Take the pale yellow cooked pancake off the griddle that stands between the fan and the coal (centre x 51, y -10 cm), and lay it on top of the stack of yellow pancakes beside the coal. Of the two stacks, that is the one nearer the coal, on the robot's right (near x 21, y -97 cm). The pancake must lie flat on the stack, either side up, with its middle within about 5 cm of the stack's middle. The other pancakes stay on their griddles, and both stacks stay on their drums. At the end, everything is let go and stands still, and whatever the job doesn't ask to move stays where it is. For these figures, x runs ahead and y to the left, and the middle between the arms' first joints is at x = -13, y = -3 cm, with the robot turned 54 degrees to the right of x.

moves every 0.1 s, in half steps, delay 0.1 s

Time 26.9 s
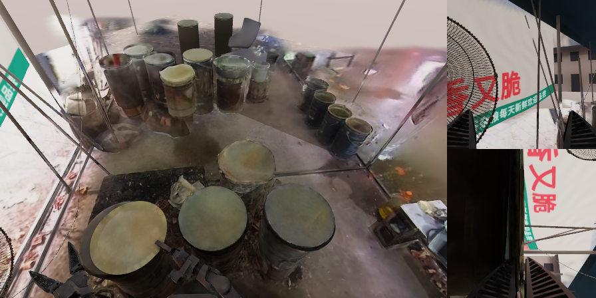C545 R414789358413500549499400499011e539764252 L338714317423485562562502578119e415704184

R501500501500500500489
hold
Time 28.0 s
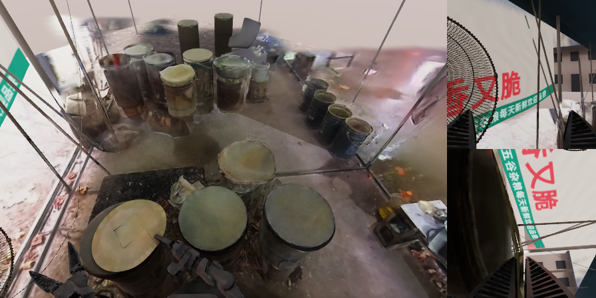C545 R415769359413506549500401511011e538763249 L338714317423485562562502578119e415704184

R507390510499510501490
R512390516499510501490
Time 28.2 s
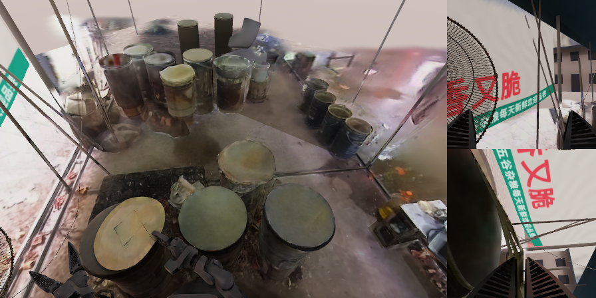C545 R416758360415506552500401511011e536763247 L338714317423485562562502578119e415704184

R513390520499510501490
R515392525499510501490
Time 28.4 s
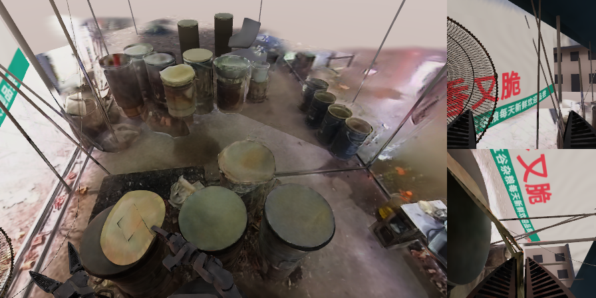C545 R417748362417507555500401512011e533763247 L338714317423485562562502578119e415704184

R519390532500512503490
R523388539501512501490
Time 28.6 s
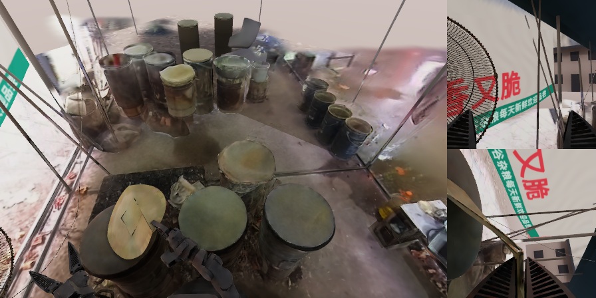C545 R418737364418506558501401513011e529763248 L338714317423485562562502578119e415704184

R528394548501512501490
R531394553501512501490
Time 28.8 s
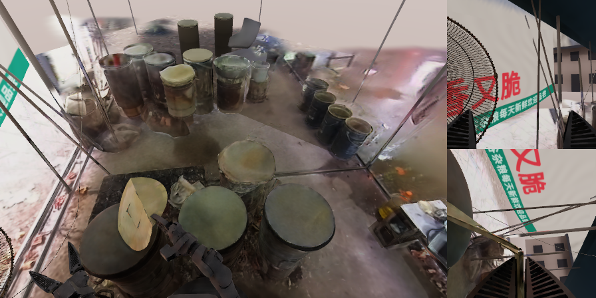C545 R421727369421507561502401513011e525762252 L338714317423485562562502578119e415704184

R536400559501512501490
R540400564503514500490
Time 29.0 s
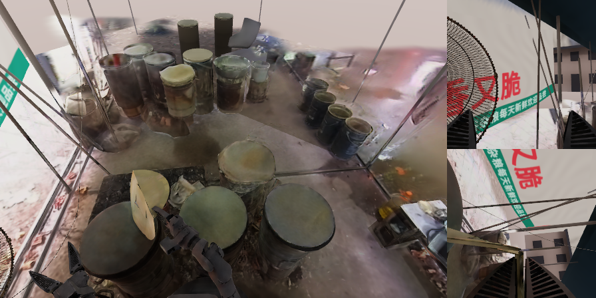C545 R424718374423507563502401513011e520762257 L338714317423485562562502578119e415704184

R535418558501512501490
R532430552503510503490
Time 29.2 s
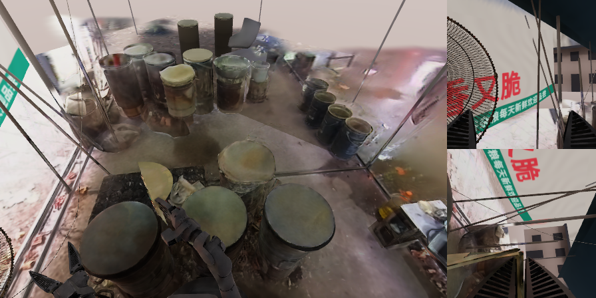C545 R427710379426507567502401512011e516761263 L338714317423485562562502578119e415704184

R519462532e496498542
R507486513e505502523
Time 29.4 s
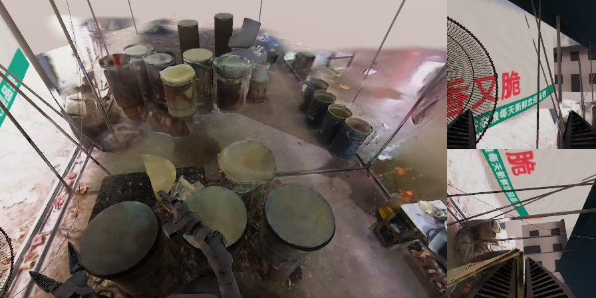C545 R430705383428505569504401511011e515761267 L338714317423485562562502578119e415704184

hold
hold
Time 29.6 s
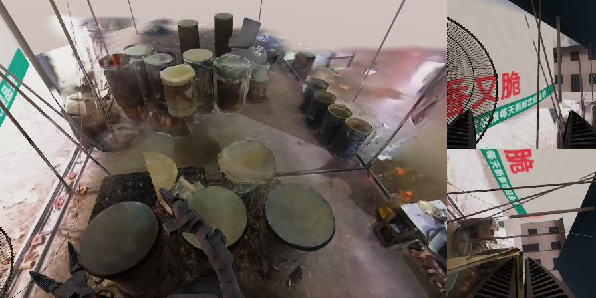C545 R430705384428505569504401511011e515761269 L338714317423485562562502578119e415704184

hold
hold
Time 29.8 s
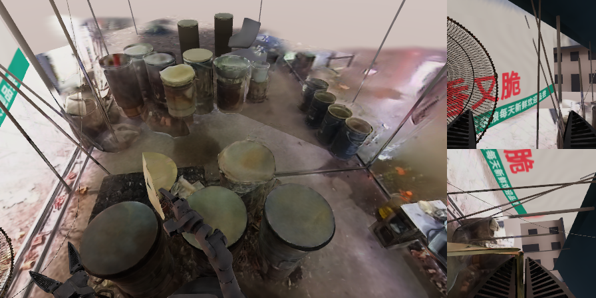C545 R430705384427505569504401511011e515761269 L338714317423485562562502578119e415704184

hold
hold
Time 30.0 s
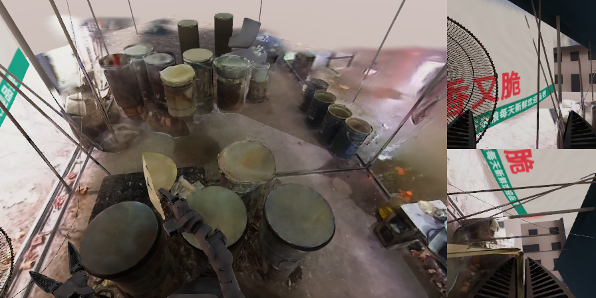C545 R430705384427505569504401511011e515761269 L338714317423485562562502578119e415704184

hold
hold
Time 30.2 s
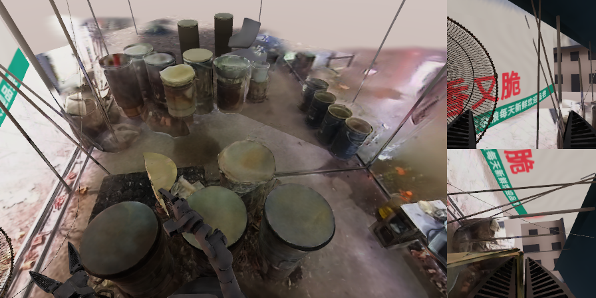C545 R430705384427505568504401511011e515761269 L338714317423485562562502578119e415704184

hold
hold
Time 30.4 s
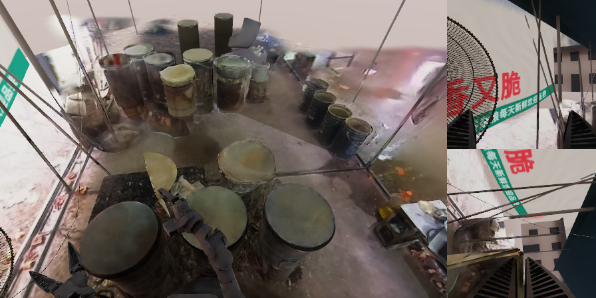C545 R430705384427505568504401511011e515761269 L338714317423485562562502578119e415704184

hold
hold
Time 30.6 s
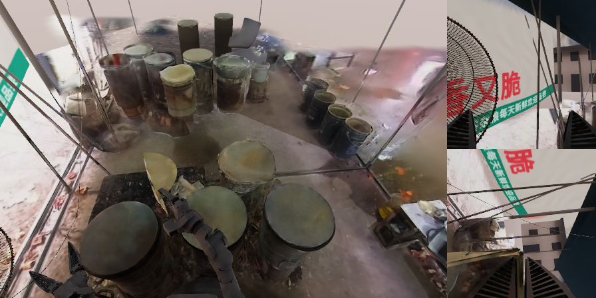C545 R430705384427505568504401511011e515761269 L338714317423485562562502578119e415704184

hold
hold
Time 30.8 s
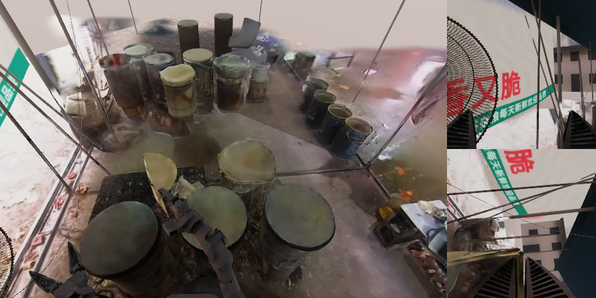C545 R430705384427505568504401511011e515761269 L338714317423485562562502578119e415704184

R515500525500506500490
R529500549500510500490
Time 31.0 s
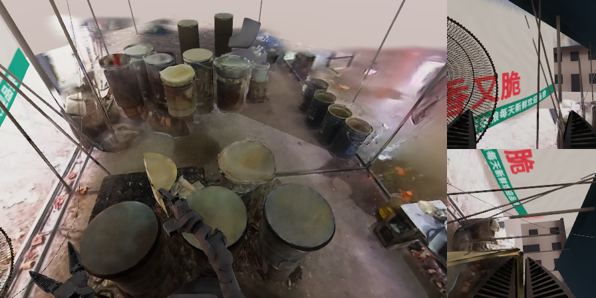C545 R431706385428506569503401512011e515761270 L338714317423485562562502578119e415704184

R537496564500514500490
R537494566501514499490
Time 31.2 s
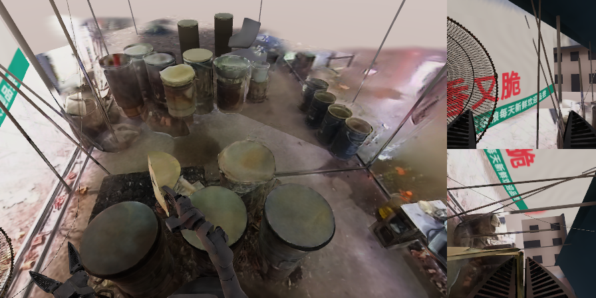C545 R434706391431506572504401512011e515760272 L338714317423485562562502578119e415704184

R537492566503514500490e513500540
R537492566503516500490e516500540
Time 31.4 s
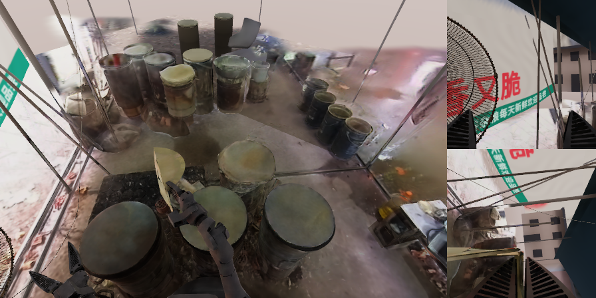C545 R438706398435506575504401512011e515760276 L338714317423485562562502578119e415704184

R536496568501516499490
R537494566501514499490
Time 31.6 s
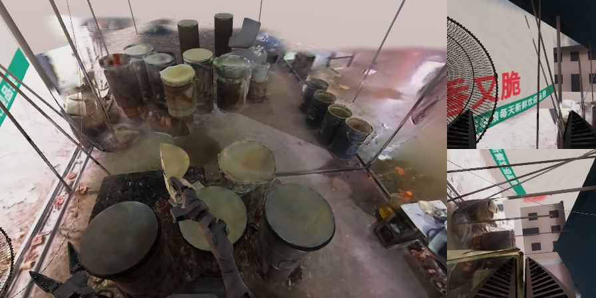C545 R441706404439507579505401512011e516760279 L338714317423485562562502578119e415704184

R537492566503514500490
R536492568503514500490
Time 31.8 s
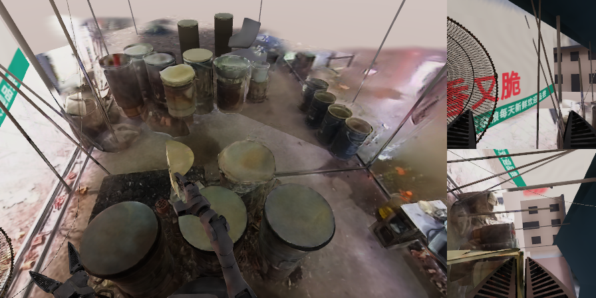C545 R445706411442506581505401512011e516759282 L338714317423485562562502578119e415704184

R534494566500514500490
R534492566503514500490e509492539
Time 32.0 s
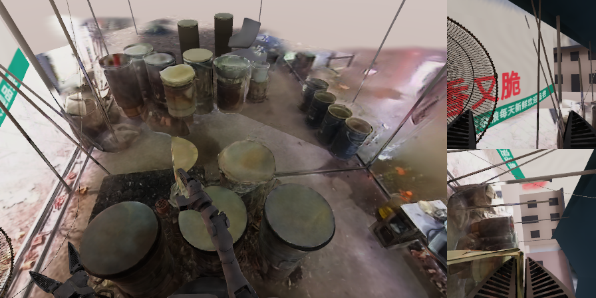C545 R448706418446507584505401512011e515758286 L338714317423485562562502578119e415704184

R536492568503516500490e513492540
R534496566501514499490
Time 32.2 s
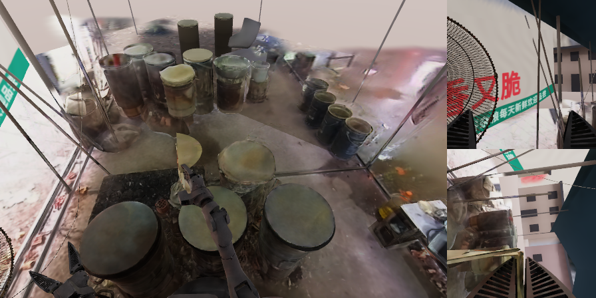C545 R452706425450507587507401511011e516757289 L338714317423485562562502578119e415704184

R532494563501514499490
R536494568503514500490
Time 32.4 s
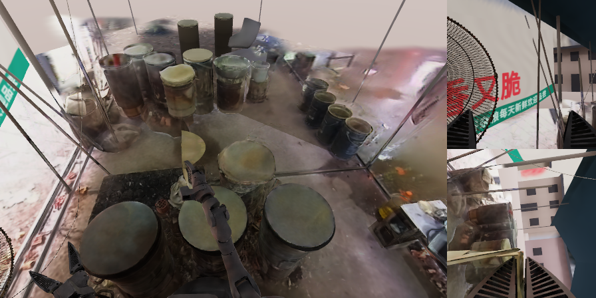C545 R455707431454507589506401511011e516756293 L338714317423485562562502578119e415704184

R534494566503514500490
R534500566501514499490
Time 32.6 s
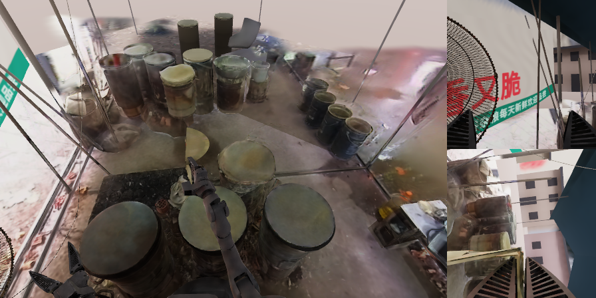C545 R458707438458507591507401511011e515754296 L338714317423485562562502578119e415704184

R534500566501514499490e507484537
R533502565501514499490e510484537
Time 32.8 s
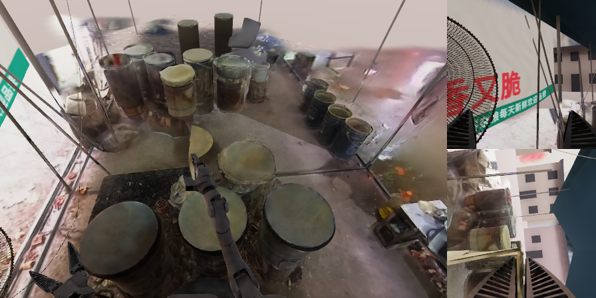C545 R462708444463507593508401511011e516753299 L338714317423485562562502578119e415704184

R530506565503514500490
R526510563503512500490
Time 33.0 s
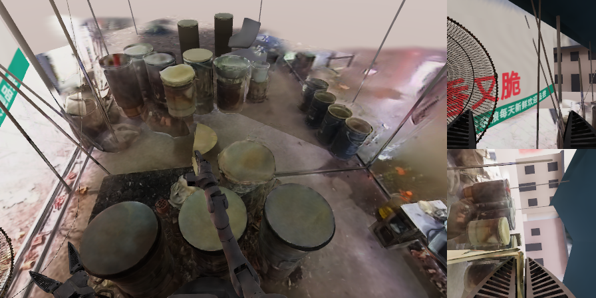C545 R465709451467507594508401510011e516751303 L338714317423485562562502578119e415704184

R529510563501512499490
R532510563501514499490
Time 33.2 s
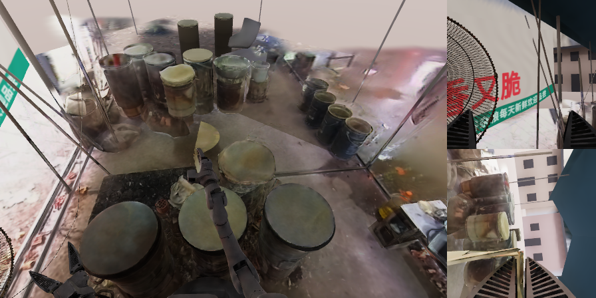C545 R468711457471507595508401510011e515749305 L338714317423485562562502578119e415704184

R530510565501514499490
R529510563501514499490e503476535
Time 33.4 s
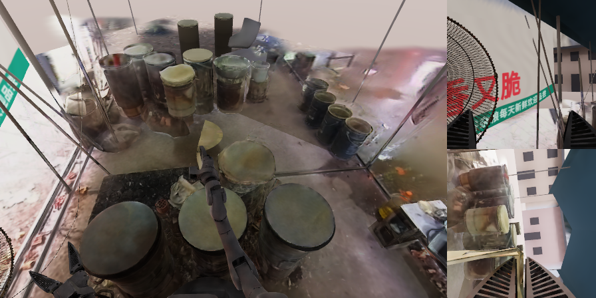C545 R471713464475507597509401510011e514747308 L338714317423485562562502578119e415704184

R535510561503514497490e506476536
R539512559501514499490
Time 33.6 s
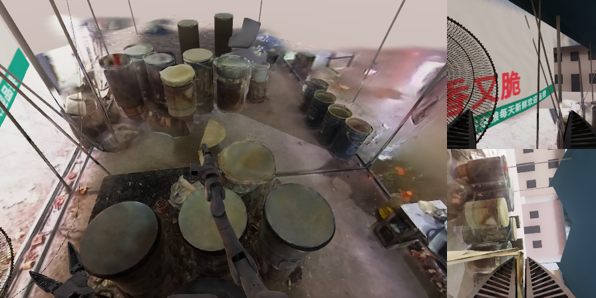C545 R474715470480507598509401509011e514745312 L338714317423485562562502578119e415704184

R538514558503514500490
R545510545503512500490
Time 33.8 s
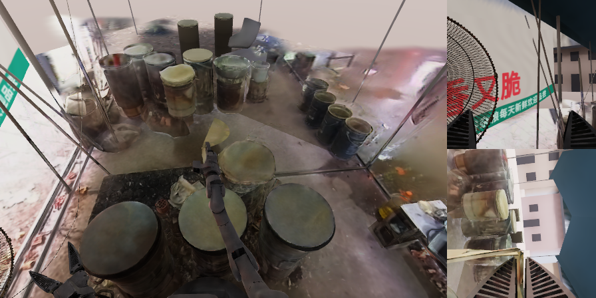C545 R479717476486507599509401508011e514742314 L338714317423485562562502578119e415704184

R557512535500510500490
R560510529500510500490e521492519
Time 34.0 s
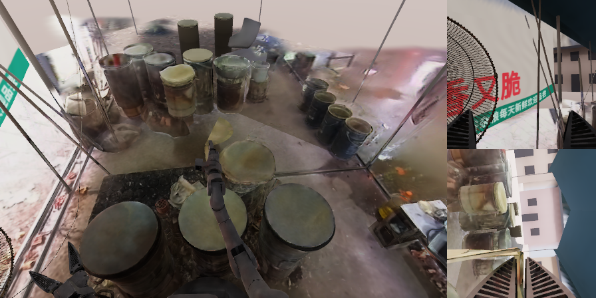C545 R484718480489507599509401508011e514741316 L338714317423485562562502578119e415704184

R563508515500510500490e529504511
R571504502499508499490
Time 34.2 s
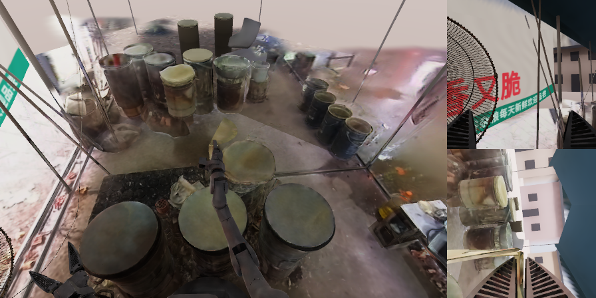C545 R491720482493507599510401508011e517741318 L338714317423485562562502578119e415704184

R571504497499506499490
R571516491499506499490
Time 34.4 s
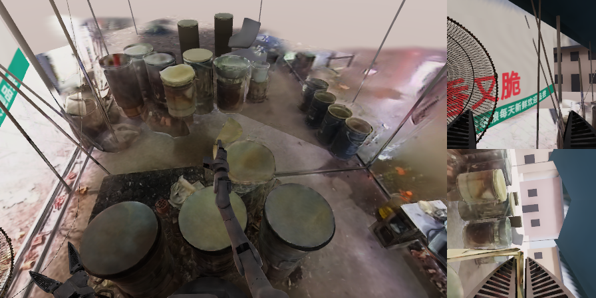C545 R499719482495508600510401508011e520742318 L338714317423485562562502578119e415704184

R567520487499506499490
R566520485497506500490
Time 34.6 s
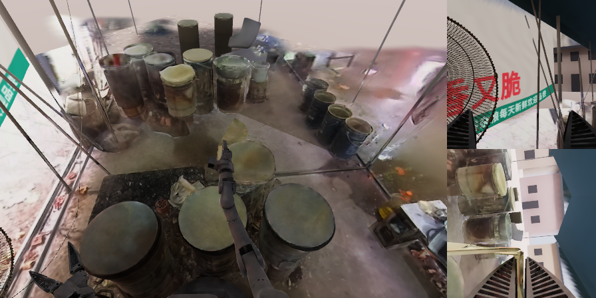C545 R506720481498508600510401508011e523744317 L338714317423485562562502578119e415704184

R564524484497506500490
R564528484499506499490
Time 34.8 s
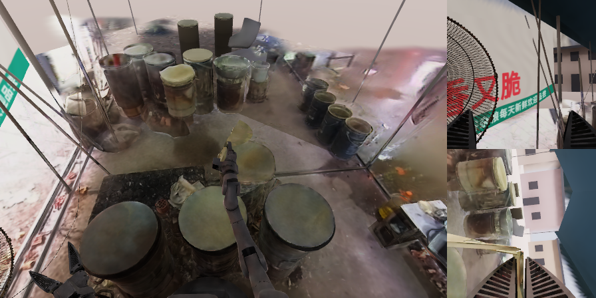C545 R513722480500509600511401509011e525746315 L338714317423485562562502578119e415704184

R563532482497506497490
R559540481496506498490
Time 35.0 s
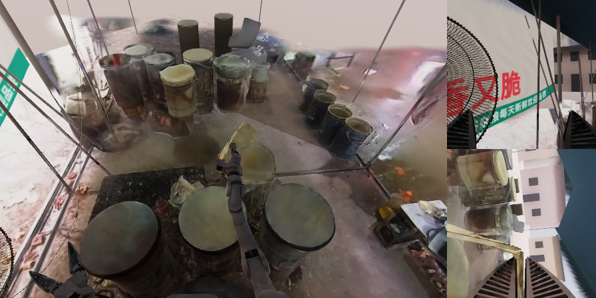C545 R520724478503509600511401509011e528748314 L338714317423485562562502578119e415704184

R556546481
R553550481497504500490
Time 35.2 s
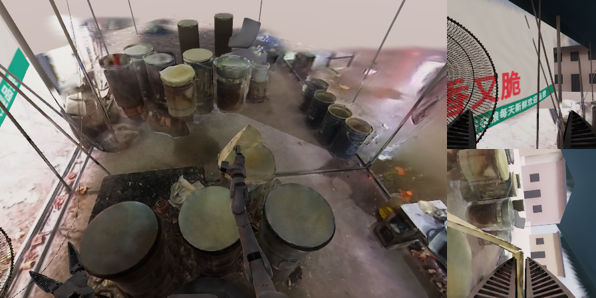C545 R526728477505511599511401510011e530750312 L338714317423485562562502578119e415704184

R547554480499506499490
R542558480499506499490
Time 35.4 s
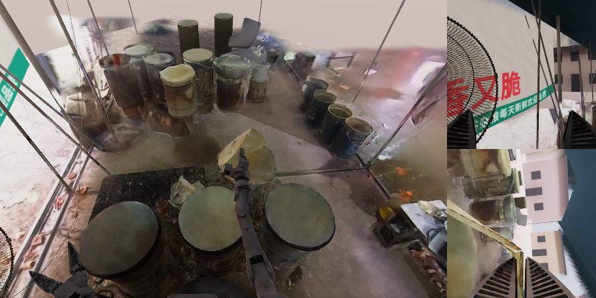C545 R531733475507511599511401510011e532752309 L338714317423485562562502578119e415704184

R543562482497506500490
R539564480497508500490
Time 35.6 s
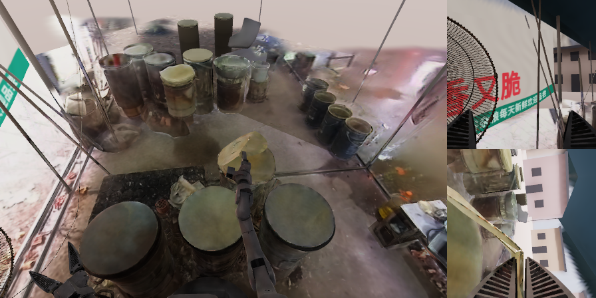C545 R535738473509512599511401511011e533753306 L338714317423485562562502578119e415704184

R535570481497508500490
R532574481497506500490
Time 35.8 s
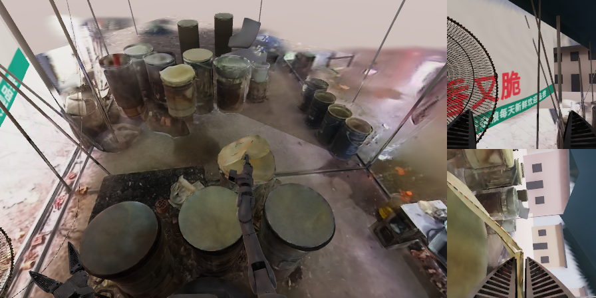C545 R539744472511512599512401511011e533755304 L338714317423485562562502578119e415704184

R527574483
R523578484
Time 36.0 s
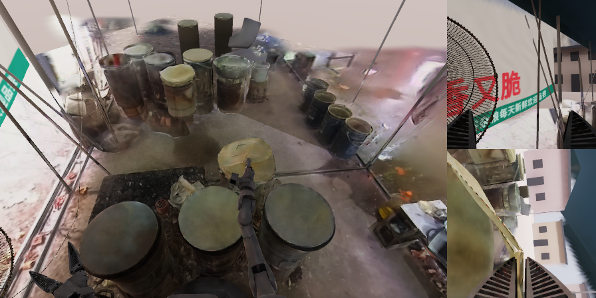C545 R542751470513513598512401511011e534756302 L338714317423485562562502578119e415704184

R522576485
R519578485
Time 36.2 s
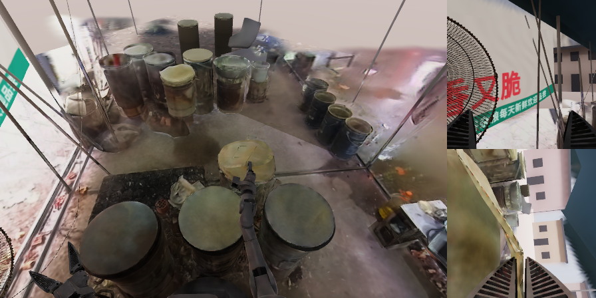C545 R544757469513513598512401511011e534757300 L338714317423485562562502578119e415704184

R515572486
R509564489
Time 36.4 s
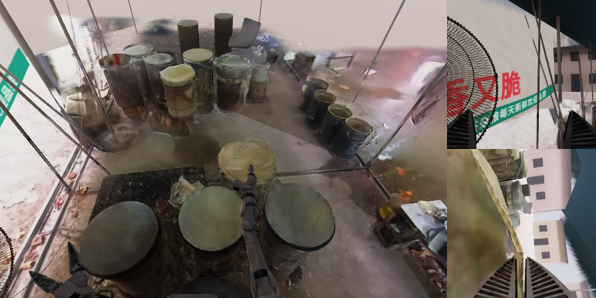C545 R546764468513513598512401511011e535758298 L338714317423485562562502578119e415704184

R507552490
R503532494
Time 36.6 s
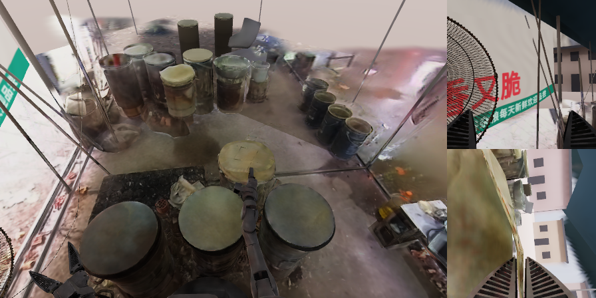C545 R547769468513513598512401511011e535758297 L338714317423485562562502578119e415704184

R502528496
R502526496
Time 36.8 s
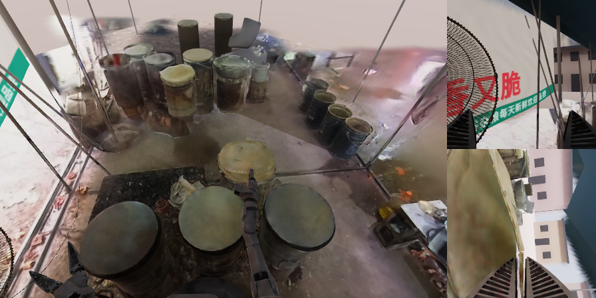C545 R548771467513513598512401512011e535758297 L338714317423485562562502578119e415704184

R500526494
R500524494
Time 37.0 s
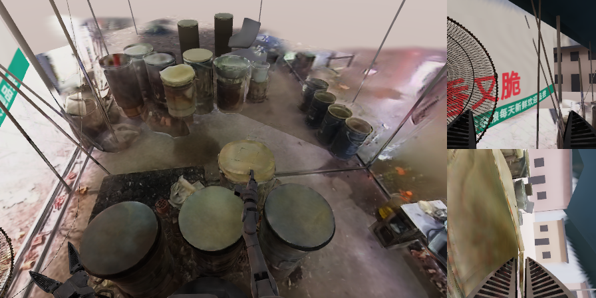C545 R548773467513513598512401512011e535758297 L338714317423485562562502578119e415704184

R500520494
R499518496
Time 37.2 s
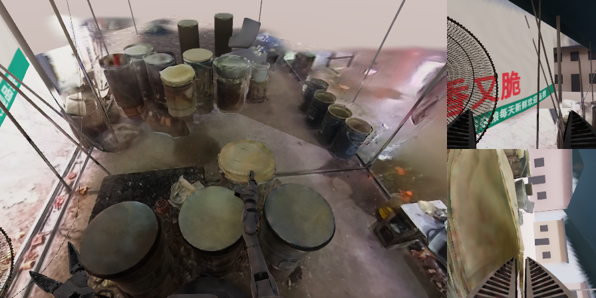C545 R548775467513513598512401512011e535758297 L338714317423485562562502578119e415704184

R499518496
R499518496
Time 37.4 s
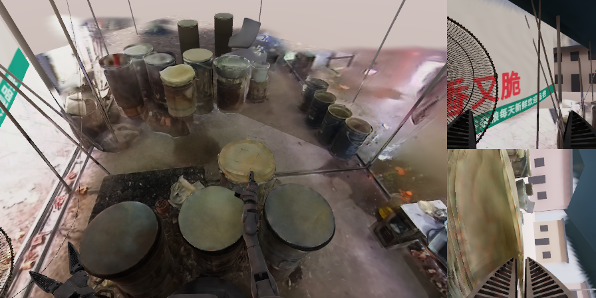C545 R549776467513513598512401512011e535758297 L338714317423485562562502578119e415704184

R499516496
R496512496
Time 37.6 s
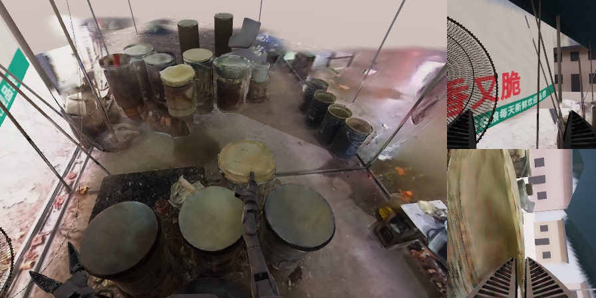C545 R549777467513513598512401512011e535758297 L338714317423485562562502578119e415704184

R496508496
R494506497
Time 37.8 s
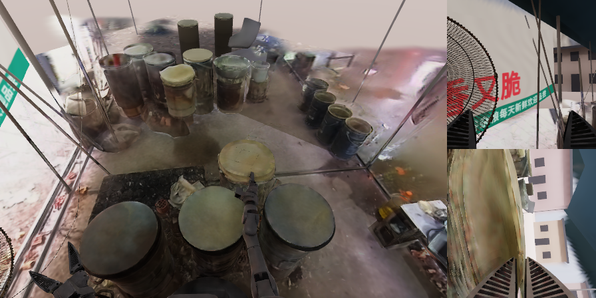C545 R549777467513513598512401512011e535758297 L338714317423485562562502578119e415704184

R494506497
R494506497
R496504498
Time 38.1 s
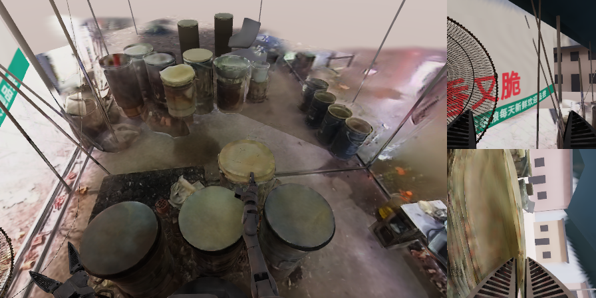C545 R549778467513513598512401512011e535758297 L338714317423485562562502578119e415704184

hold
hold
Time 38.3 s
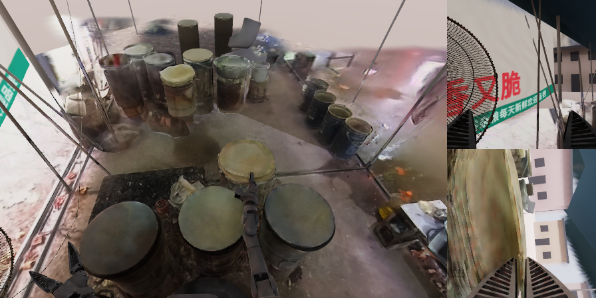C545 R548778467513513598512401512011e535758296 L338714317423485562562502578119e415704184

hold
R500500500500500500514
R500500500500500500512
R500500500500500500510
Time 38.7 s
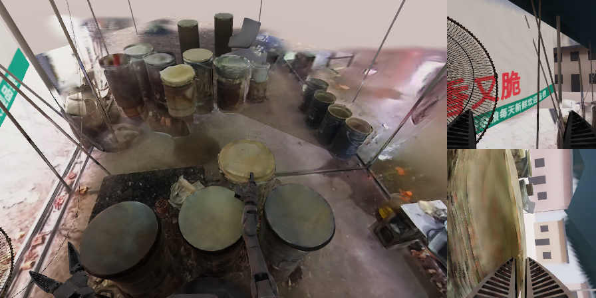C545 R548778467513513598512401512020e535759296 L338714317423485562562502578119e415704184

hold
hold
